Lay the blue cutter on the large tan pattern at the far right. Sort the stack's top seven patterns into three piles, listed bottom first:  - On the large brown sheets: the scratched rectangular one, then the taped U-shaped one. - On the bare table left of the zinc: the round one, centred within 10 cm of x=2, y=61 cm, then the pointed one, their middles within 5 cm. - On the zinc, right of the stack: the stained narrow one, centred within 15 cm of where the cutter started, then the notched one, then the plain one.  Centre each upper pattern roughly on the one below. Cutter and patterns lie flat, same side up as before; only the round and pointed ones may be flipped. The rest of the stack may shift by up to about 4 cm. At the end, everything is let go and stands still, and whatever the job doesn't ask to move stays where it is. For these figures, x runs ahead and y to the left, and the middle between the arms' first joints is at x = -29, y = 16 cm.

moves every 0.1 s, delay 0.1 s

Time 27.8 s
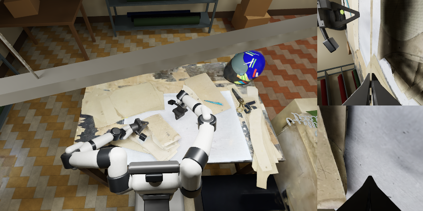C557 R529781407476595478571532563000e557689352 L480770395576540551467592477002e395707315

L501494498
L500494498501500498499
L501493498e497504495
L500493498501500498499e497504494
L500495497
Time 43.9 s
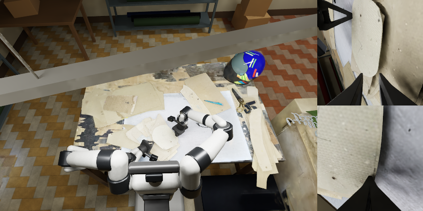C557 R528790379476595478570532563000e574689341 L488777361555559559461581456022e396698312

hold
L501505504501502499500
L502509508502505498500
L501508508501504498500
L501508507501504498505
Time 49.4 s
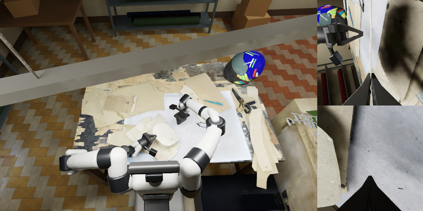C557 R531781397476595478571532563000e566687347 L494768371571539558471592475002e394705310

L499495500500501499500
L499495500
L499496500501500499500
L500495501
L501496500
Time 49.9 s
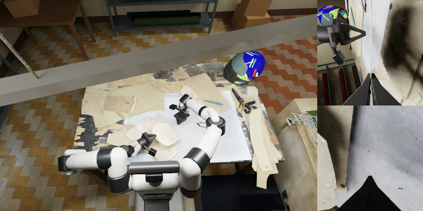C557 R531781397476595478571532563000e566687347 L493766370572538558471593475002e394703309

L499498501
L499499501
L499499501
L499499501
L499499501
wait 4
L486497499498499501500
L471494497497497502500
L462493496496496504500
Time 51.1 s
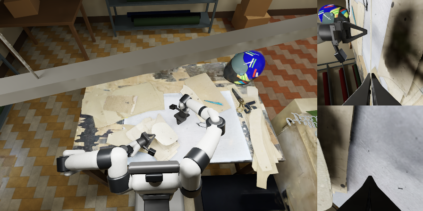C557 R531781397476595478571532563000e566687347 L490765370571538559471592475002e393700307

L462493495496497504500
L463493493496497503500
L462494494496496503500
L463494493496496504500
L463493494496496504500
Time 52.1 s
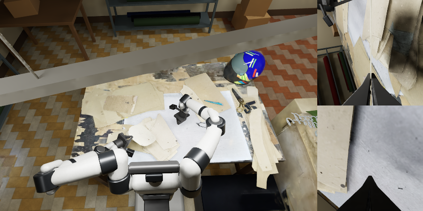C557 R531781397476595478571532563000e566687347 L453757364558553562465585459002e396671283

L459497495497494503500
L460498495497494503500e508493477
L460498496497493502500e507496478
L462497497497494502500
L464496499498495503499
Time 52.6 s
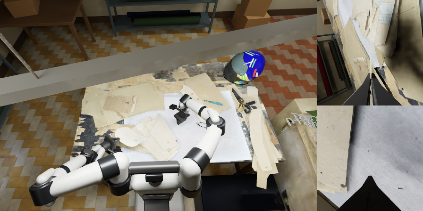C557 R531781397476595478571532563000e566687347 L435756361549557565467582453002e400666274

L460502493496493503500
L458504493496492502500
L460503493497492501499
L460504493497492501500
L461504493497491501499
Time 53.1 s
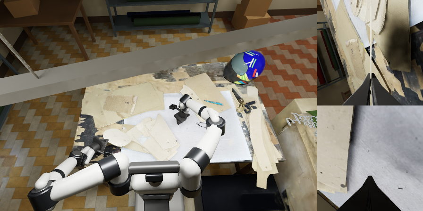C557 R531781397476595478571532563000e566687347 L415756358539562568471579445002e402664270

L461504493497491501499
L462504492498492500499
L461504492498491500500e500503496
L461505492497491501499e499504497
L479503496498496500499
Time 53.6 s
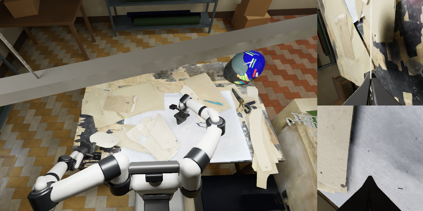C557 R531781397476595478571532563000e566687347 L397758354527565571478576439002e402663269

L479501500499496500500
L472504495497494500500
L461504494497491501500
L462506492497491500499
L464508492498492500500
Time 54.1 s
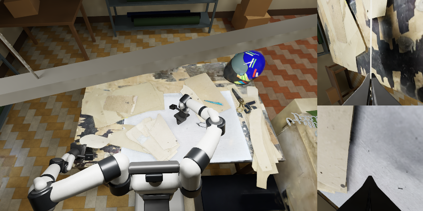C557 R531781397476595478571532563000e566687347 L383759351518567572484574435002e402664270

L469506495498493500499
L477513496498495500500
L482521497498496499499
L489528490496498500499
L494530482494499501500
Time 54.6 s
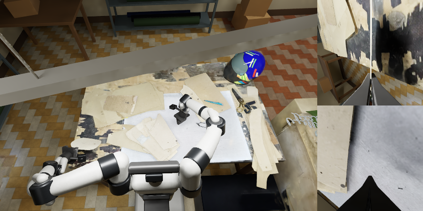C557 R531781397476595478571532563000e566687347 L370765348511569572490573432002e399667276

L496531479492500501500
L495531481492500501499
L496536481490500501499
L499538480489500501500
L502534483490500500500
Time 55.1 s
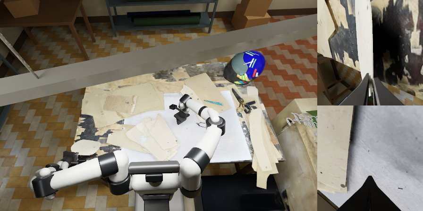C557 R531781397476595478571532563000e566687347 L367776343509574566489567427006e397671281

L503531485491500500494
L503530485490500500494
L503530484490500500493
L503529485489500500508
L504528486488500500500
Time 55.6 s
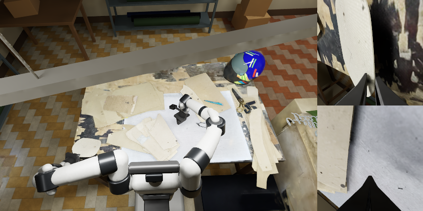C557 R531781397476595478571532563000e566687347 L367783342508578562489563423011e395674285

L504522489490500500514
L503515493494500499500
L501507494497500500507
L497502494
L497501490
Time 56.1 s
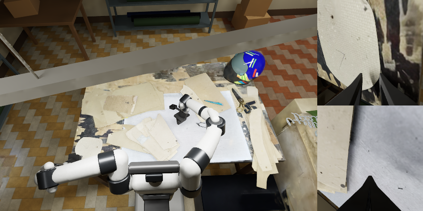C557 R531781397476595478571532563000e566687347 L369790340509583555489556418023e394676287

L496501485
L496497483
L497494484
L498487485
L500482486
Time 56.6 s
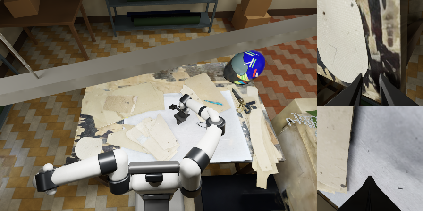C557 R531781397476595478571532563000e566687347 L367788334507584554488555417023e395674284

L509471496
L520465502
L527461508
L524460507
L522459508e522488456
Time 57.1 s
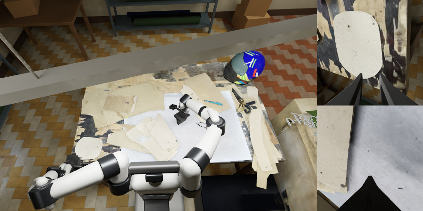C557 R531781397476595478571532563000e566687347 L375773334508584554489554417023e402664270

L524459508e522492458
L524459509
L526461508
L514477503
L504491500
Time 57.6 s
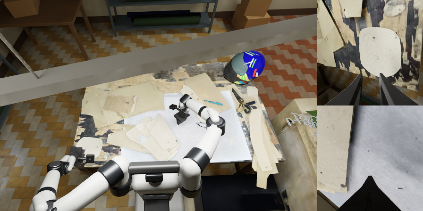C557 R531781397476595478571532563000e566687347 L388752341508583555488556418023e412660253

L499501497
L500503497
L500503497
L500503497
L500502497
L499501498
hold
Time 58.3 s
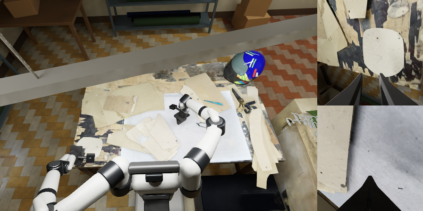C557 R531781397476595478571532563000e566687347 L388752340508583555488555417023e413660252

hold
hold
hold
L503502503e498500503
L509509511500504500500e492501511
L519518522499508501500e483504523
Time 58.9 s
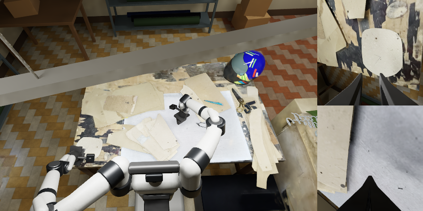C557 R531781397476595478571532563000e566687347 L388753340508584554488554417023e412660254

L532526534500512502500e476507535
L544533539501516502500e473512544
L563538544502520501500e471518553
L578539543504521499500e473524559
L593538538506522496500e477530562
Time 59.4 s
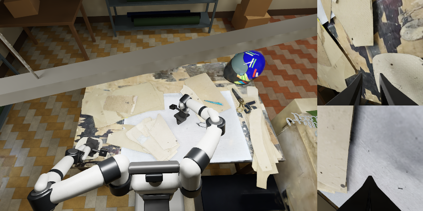C557 R531781397476595478571532563000e566687347 L406768357517585550467553422023e401666272

L602533533508522493500e483537563
L608528524509520491500e490542561
L610518515510519489500e498543558
L604502515513517488500e503541551
L595496506512514487500e506539543
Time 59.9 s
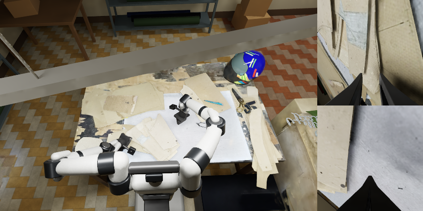C557 R531781397476595478571532563000e566687347 L458782373546572552451570448023e394685302

L583492498509511487500e508535534
L563489497507508490500e508527524
L539490498505504493500e506516515
L517493501503501496500e503507506
L505495502
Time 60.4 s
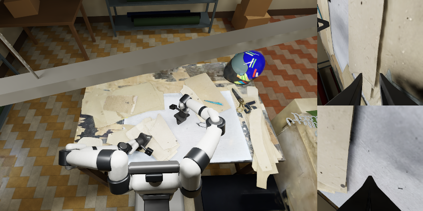C557 R531781397476595478571532563000e566687347 L485780372562560552456580460023e396697314

L502496501
L502496501
L502496502
L502496502
L501497501
L501498501
hold
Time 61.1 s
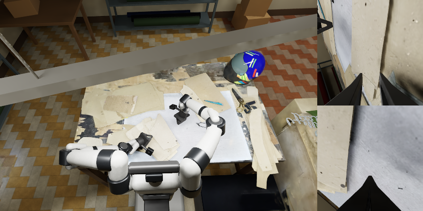C557 R531781397476595478571532563000e566687347 L485779372562559552456581461023e396697314

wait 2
R497502495
R494504491
R491505487
R492506486
R494506488
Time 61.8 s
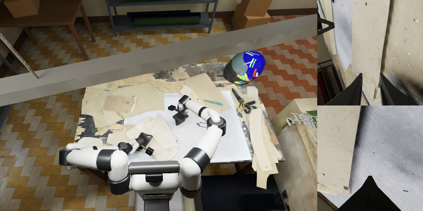C557 R528782395476595479570531564000e567687346 L485779372562559552456581461023e396697314

R494507487
R494507486
R493507486
R494506488
R494506489
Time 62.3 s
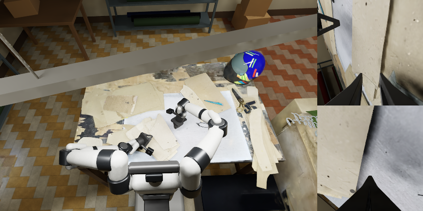C557 R525784389477595479571531563000e569688345 L485779372562559552456581461023e396697314

R495505491
R495505492
R495505493
R495505492
R495505493
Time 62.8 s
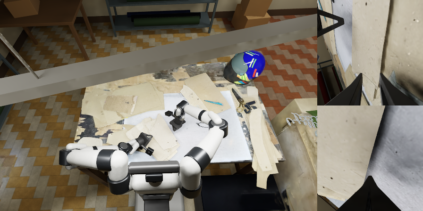C557 R523786386477595479571531563000e569689345 L485779372562559552456581461023e396697314

R496504493
R496504494
R496504494
R496504495
R497503495
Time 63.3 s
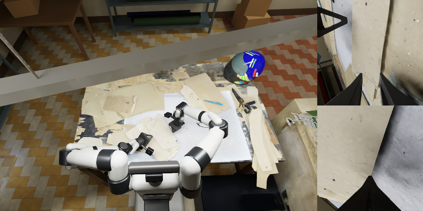C557 R522787384477595479571531563000e570690345 L485779372562559552456581461023e396697314

R498504496
R498505496
R498506496
R497506495
R497505496
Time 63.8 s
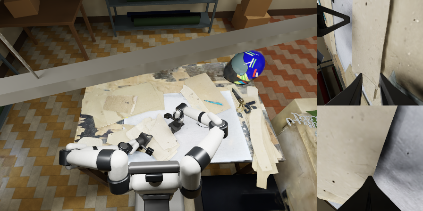C557 R522788383477595479571531563000e570690345 L485779372562559552456581461023e396697314

R497505497
R498506498
R499506498
R499506498
R499504499
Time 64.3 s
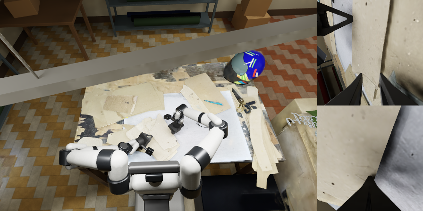C557 R521790382476595478571532563000e570691345 L485779372562559552456581461023e396697314

R498503499
R498503499
R499503499
R499503499
R500502499
R500502499
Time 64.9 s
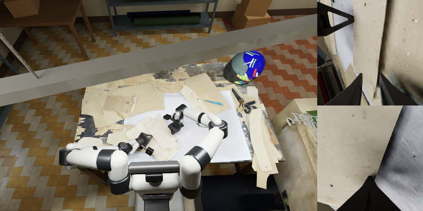C557 R521790382476595478571533563000e570692345 L485779372562559552456581461023e396697314

hold
hold
hold
hold
hold
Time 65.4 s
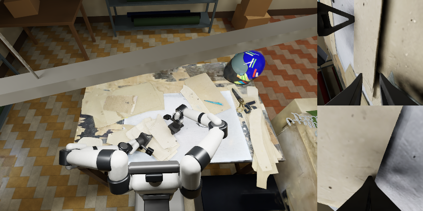C557 R521791382476595478571532563000e570692345 L485779372562559552456581461023e397698315

L503504502502501499500
L506509503503502497500
L505509502502501498500
L506510502501501498500
L508510503502502496500
L505509502502502497500
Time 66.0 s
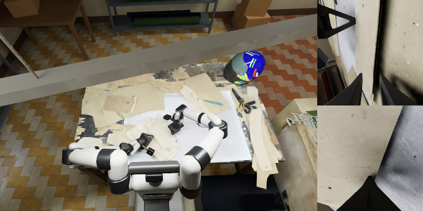C557 R521791382476595478571533563000e570692345 L488782375565553554460585466023e397702316

L506506500e499513499
L508504502e499514499
L509505502
L509506499
L510503502499501499495
